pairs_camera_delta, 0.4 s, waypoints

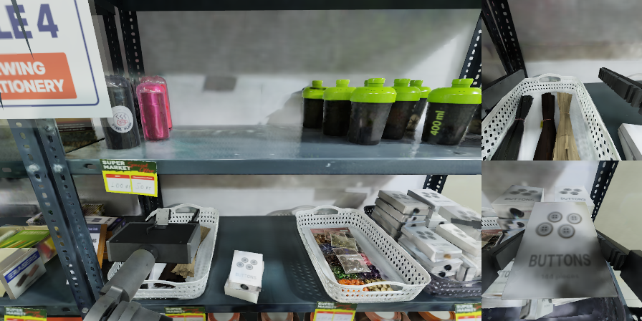R 622 163 561, 1 13 99, 100 -1 -1, 72. L -165 140 561, 4 -19 98, 100 1 -4, 92. Base. Camera 516, -1 -94 -33

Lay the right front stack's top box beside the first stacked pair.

R: position x=-59 y=-23 z=-41 rotation rx=+5.8 ry=+0.4 rz=+0.2 grip=-40 | L: position x=+0 y=+0 z=+0 | base forward=+0 left=+0 turn_left=+0.0
